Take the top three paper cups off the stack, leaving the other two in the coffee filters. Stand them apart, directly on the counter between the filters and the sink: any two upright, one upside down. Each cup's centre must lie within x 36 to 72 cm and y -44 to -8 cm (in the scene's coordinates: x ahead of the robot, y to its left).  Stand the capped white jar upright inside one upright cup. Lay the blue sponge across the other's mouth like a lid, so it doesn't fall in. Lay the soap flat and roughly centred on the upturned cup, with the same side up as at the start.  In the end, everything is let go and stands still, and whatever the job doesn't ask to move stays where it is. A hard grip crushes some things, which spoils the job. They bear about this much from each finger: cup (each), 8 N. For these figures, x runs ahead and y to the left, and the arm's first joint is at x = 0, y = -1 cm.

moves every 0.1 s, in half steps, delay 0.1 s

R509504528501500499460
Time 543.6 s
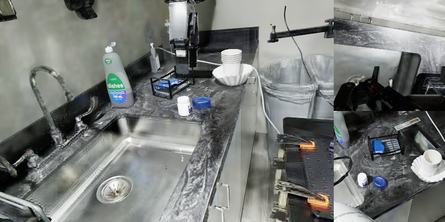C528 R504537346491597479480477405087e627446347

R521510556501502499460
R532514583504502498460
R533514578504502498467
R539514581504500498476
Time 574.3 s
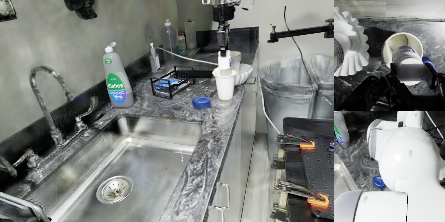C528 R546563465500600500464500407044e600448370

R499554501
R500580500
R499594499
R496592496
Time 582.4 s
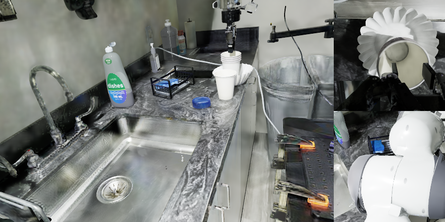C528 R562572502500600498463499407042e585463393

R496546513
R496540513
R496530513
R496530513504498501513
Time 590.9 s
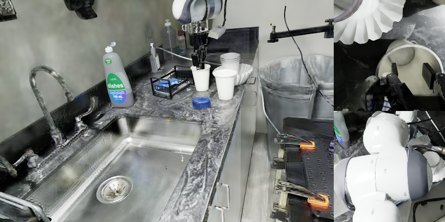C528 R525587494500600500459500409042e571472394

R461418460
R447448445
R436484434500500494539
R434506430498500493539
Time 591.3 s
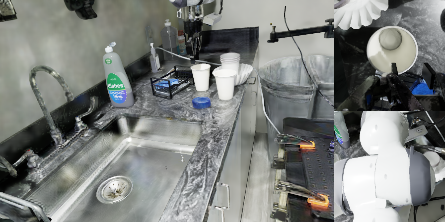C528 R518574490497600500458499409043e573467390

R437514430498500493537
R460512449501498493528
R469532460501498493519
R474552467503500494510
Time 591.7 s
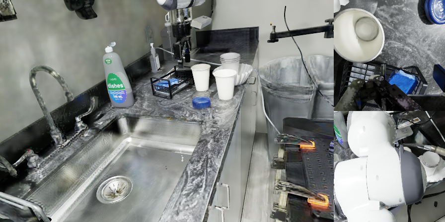C528 R508575480498600499458498409075e571467387

R471572467
R477566478504500496500
R475574482504500496500
R476574485
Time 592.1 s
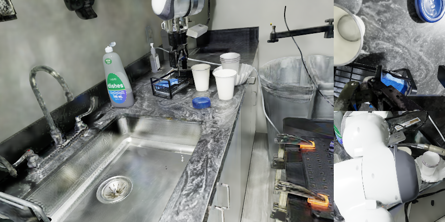C528 R503582475499600498458498409081e568468386

R477574487
R477568487
R480558492
R479542502
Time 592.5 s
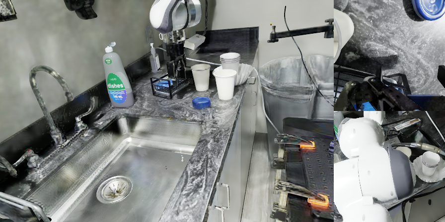C528 R500591472500600499458499409081e565471387

R478530512
R478520518
R475516523
R475516523
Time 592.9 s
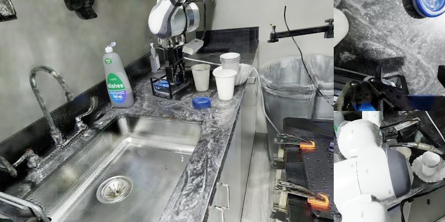C528 R498594472500600499458499409081e563473388

R475516523
R477518522
R478518520
R485516516
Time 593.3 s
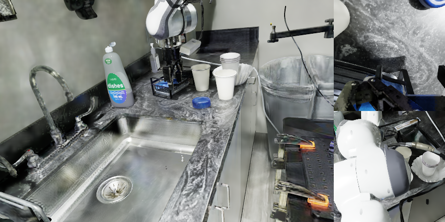C528 R496594474499600501458500409081e562475388

R489516512
R493514507
R495512506
R495512506
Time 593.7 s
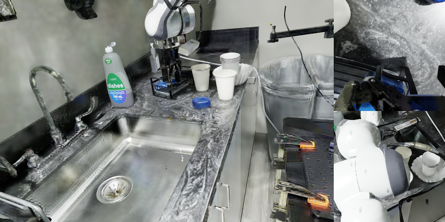C528 R495594475499600501458501409081e561477389

R496512504
R497512506
R497510506
R500506506
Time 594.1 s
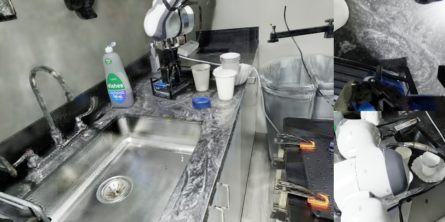C528 R494595475500600500458500409081e560478390

R502502504
hold
hold
hold
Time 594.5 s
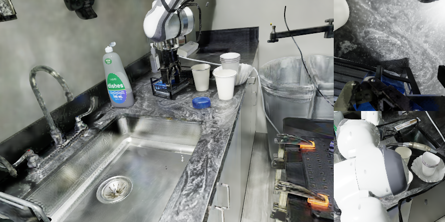C528 R494596476500600500458500409081e560479390

hold
hold
R500498497
R500498497
R500498497
R500498497
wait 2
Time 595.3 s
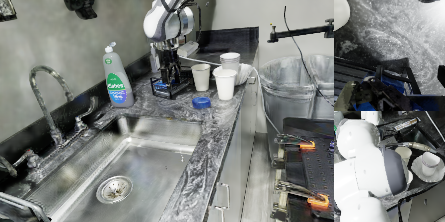C528 R494596476500600500458500409081e560479390

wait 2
R499498504
R496498513
R499498518
R504500523
R506502525
R509504528
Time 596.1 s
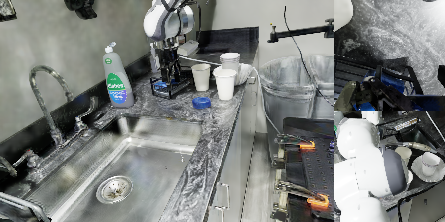C528 R494595477500600501458501409081e560479390

R509506531
R508508532
R507508531
R504508531
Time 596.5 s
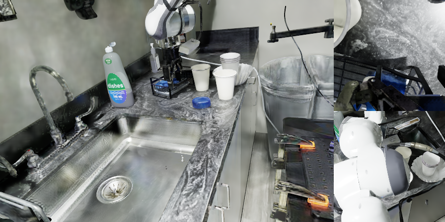C528 R496595480500600501458501409081e560480391

R502506527
R502504524
R516494521
R532484519
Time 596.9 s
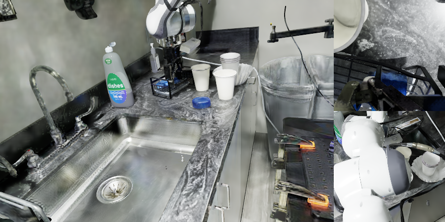C528 R497595483500600501458501409081e560480393

R533474523
R532462525
R505468530
R484478532
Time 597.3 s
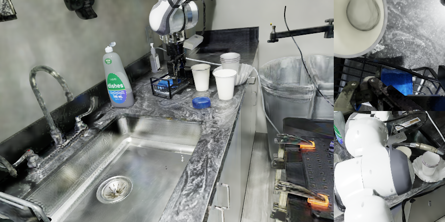C528 R501592487500600501458501409081e561480393

R471490533
R467504535
R474514528
R477518528
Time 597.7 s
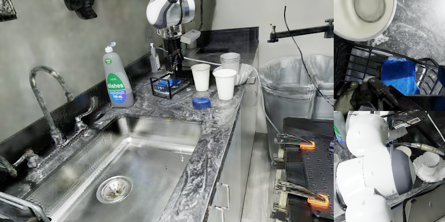C528 R498588490500600501459501409081e561482395

R478516526497500500500
R480512525
R480510525
R481510523497500500500
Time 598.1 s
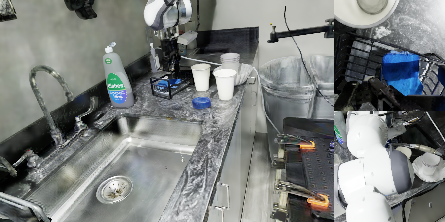C528 R495589492501600501460501408081e560486397

R481512523
R485512522
R489512517
R493512516
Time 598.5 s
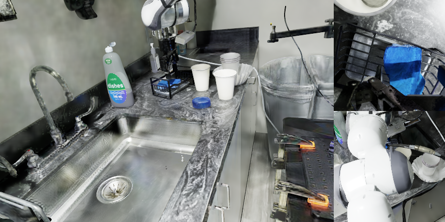C528 R493589494501600501461501408081e559489398

R498510511
R497510509
R499508507
R499508507
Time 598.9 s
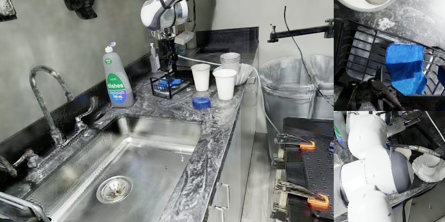C528 R492589495501600501461501408081e559490399

R502508507
R502506507
R500504503
hold
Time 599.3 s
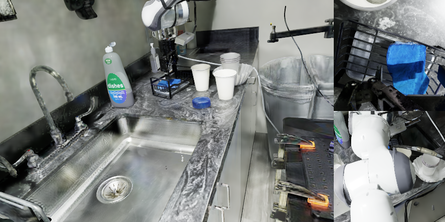C528 R493590496500600499461499408081e559492401

hold
hold
R504498501
R506498500
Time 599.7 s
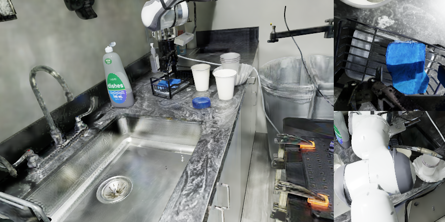C528 R492590496500600499460499408081e559492401

R504498498
R503500500
R501500499
hold
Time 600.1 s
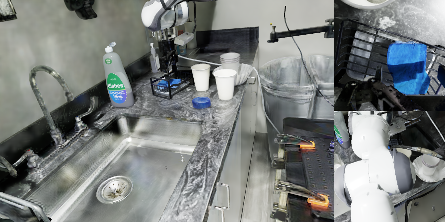C528 R492590496500600500460500408081e559492401

R500502500493488507500
R500504503488480516500
R499512504484476520500
R497518506481476523500
R493526504485484519500
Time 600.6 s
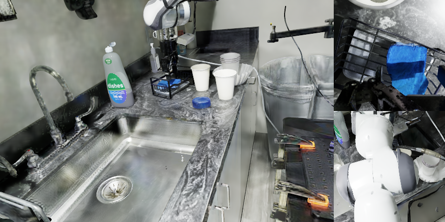C528 R493591496497600495467495406081e561493403

R486530503492488514500
R482532499496492510500
R479524499497494509500
R480520501499496510500
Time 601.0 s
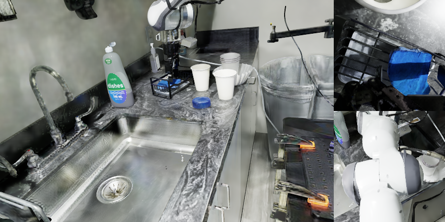C528 R494595496494599491471489405081e562495406

R482518505499496510500
R483520506500498508500
R483522506500498508500
R483520509502498510500
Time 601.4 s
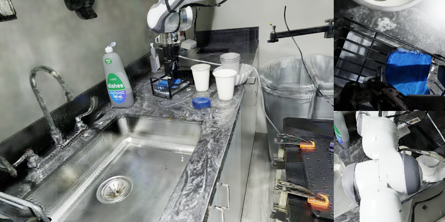C528 R493597495494599490472488405081e562496406

R483516509502498510500
R483510509502498510500
R485506508502498510500
R485504508502498510500
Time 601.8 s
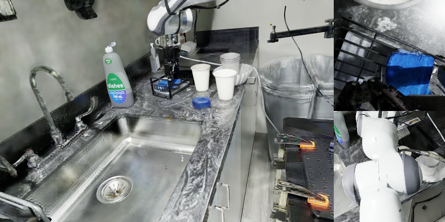C528 R493599495494599490472489405081e562497406

R485504508500498508500
R490504507499498507500
R495504506
R499502507
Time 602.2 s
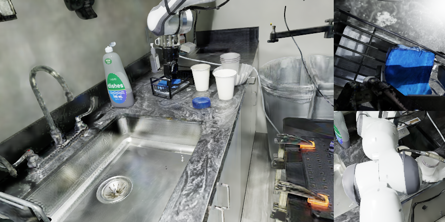C528 R491599495491599490473488405081e562497407

R500502506
R499500501
hold
hold
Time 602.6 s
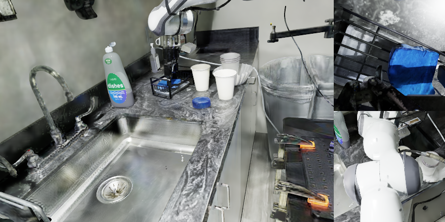C528 R491600496490599490473487405081e562498407

hold
hold
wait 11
R503500497500500500460
R501500499500500500460
